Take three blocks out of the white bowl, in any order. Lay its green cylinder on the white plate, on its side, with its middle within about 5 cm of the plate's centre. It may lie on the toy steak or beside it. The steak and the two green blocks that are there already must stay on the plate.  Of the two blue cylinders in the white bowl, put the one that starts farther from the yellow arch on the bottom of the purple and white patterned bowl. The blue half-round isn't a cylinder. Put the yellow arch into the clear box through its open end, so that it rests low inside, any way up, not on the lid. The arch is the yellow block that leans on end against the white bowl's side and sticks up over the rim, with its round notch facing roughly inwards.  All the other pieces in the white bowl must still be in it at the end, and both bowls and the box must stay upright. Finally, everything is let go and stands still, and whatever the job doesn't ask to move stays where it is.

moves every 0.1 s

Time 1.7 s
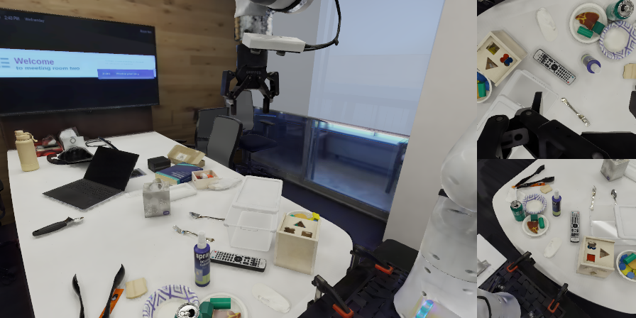C519 R512528414502600497410501456088e608450345

R504507505500500500460
R508513510500500500460
R518528523500500501460
R526541535500500502470
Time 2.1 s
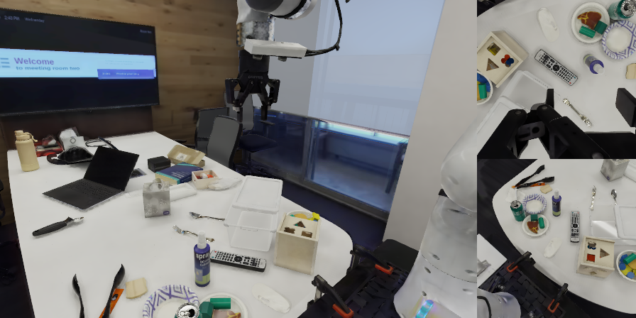C519 R514533416502600496410500457062e607450346

R535554546500500503479
R540561551500500503488
R541564552500499504500
R541565552500499504500
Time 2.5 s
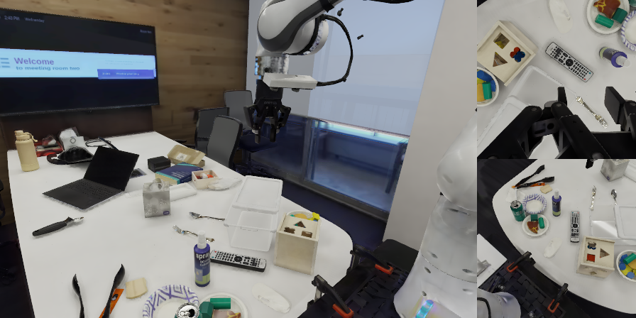C519 R524548429499600496409497458045e607450349

R540564551499499505500
R539564551499499505500
R537564551499500506500
R536564551499500506500
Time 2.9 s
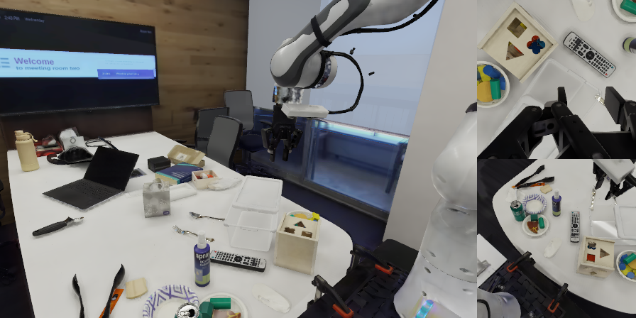C519 R538570446494600495409493459045e602451360

R535565551498500507500
R535565552498500507500
R536566554499500507500
R535565557499500506500
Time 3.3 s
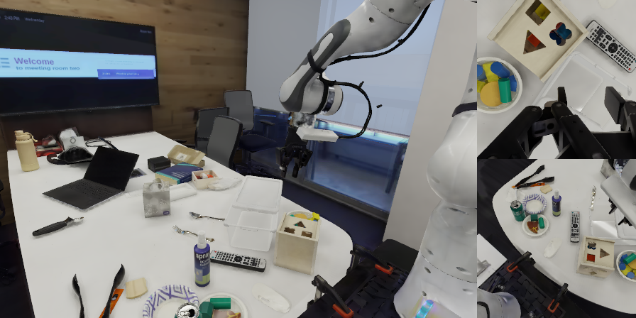C519 R549587458488599493409487460045e597454373

R534566559499500506500
R533567560499500505500
R532570559499500505500
R531573558500499505500
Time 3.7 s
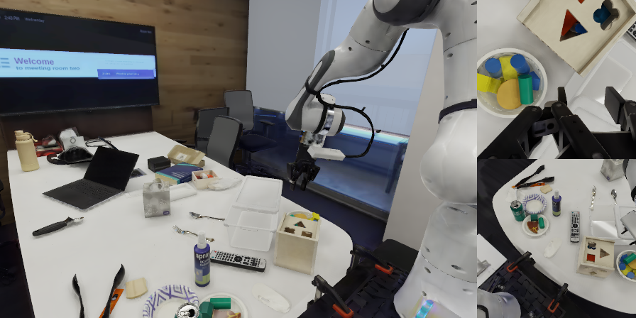C519 R562608474483598492410481462045e593465394

R527576555500499505500
R523579552500500505500
R516574544500500505500
R510568538501500504500
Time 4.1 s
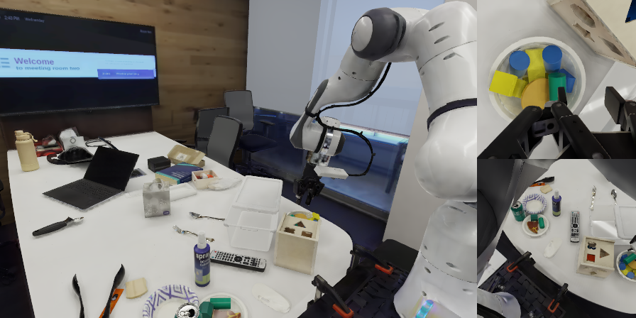C519 R572629485480598490410478462045e594480411

R502552529502499504500
R497538522502499503500
R494521517502500503500
R494509514502500502500
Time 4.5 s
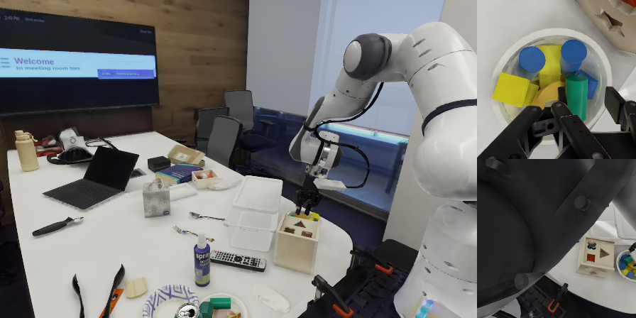C519 R573641488479597489411477462045e594490418

R495502512502500502500
R497499510
R498499508
R498500507
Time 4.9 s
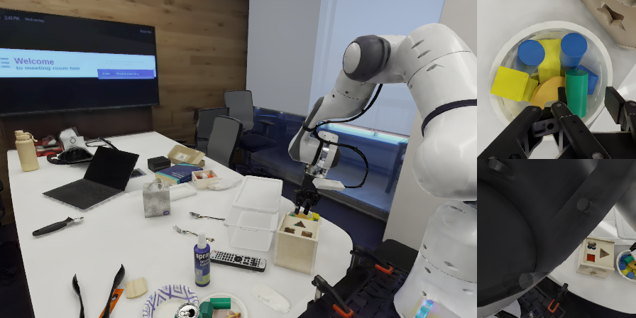C519 R572641490478597490411476462045e594490419

R498501506
R499502504
R500502502
hold
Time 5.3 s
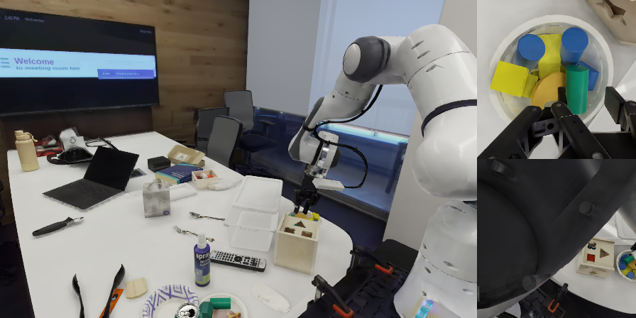C519 R572642491477597491411476462045e594491419

hold
hold
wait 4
R499502500500500499492
R498505500501500498492
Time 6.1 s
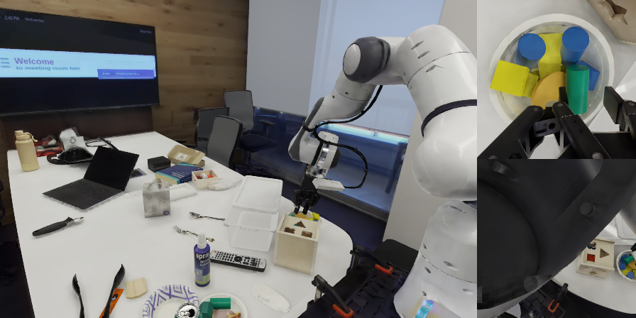C519 R571642491477597491411476461040e594491419

R497506500501500497494
R497508500501500496500
R496509500501500494500
R498508500501500494500
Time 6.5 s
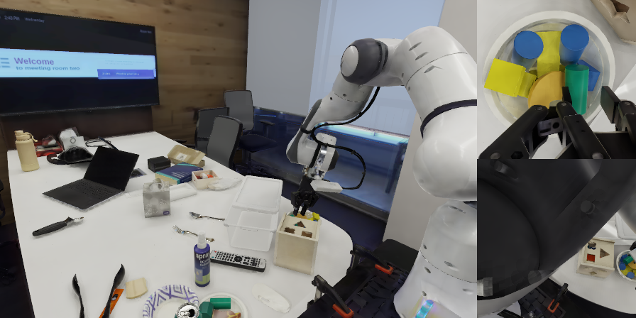C519 R570644491479597493411478460037e593492420

R499509501501500493500
R500509502501500492500
R502508502500501492500
R502509502500501492500
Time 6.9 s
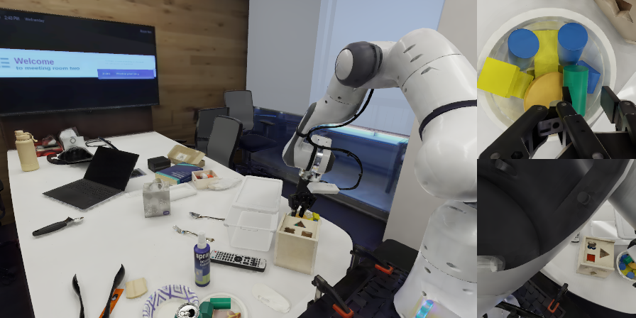C519 R568646491483598494411482459037e589494420

R502510503501501492500
R502509503501501493500
R503509502500501494500
R503509502500501495500
